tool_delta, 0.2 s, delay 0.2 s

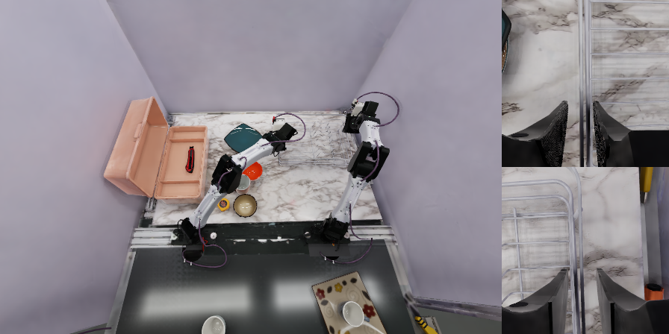R 534 864 727, 2 73 68, 100 1 -4, 26. L 139 869 624, 10 70 71, 99 -10 -4, 25. Camera 950, 0 87 49, 100 0 0

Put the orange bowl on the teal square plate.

R527485429501498499501 L540490441500500501501
